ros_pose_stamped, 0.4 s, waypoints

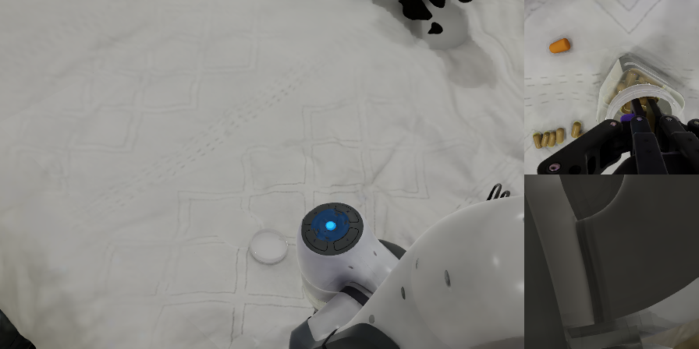R 532 -112 92, 2 -19 -98, -1 98 -19, 8. Camera 268 243 1011, 49 -37 -79, -61 -80 0
pose: {position: {x: 0.5321, y: -0.1119, z: 0.0922}, orientation: {x: -0.005, y: 0.995, z: -0.095, w: 0.011}}
gripper: {position: 0.0085}

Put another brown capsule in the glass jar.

pose: {position: {x: 0.5303, y: -0.1108, z: 0.1003}, orientation: {x: -0.009, y: 0.995, z: -0.095, w: 0.011}}
gripper: {position: 0.0236}
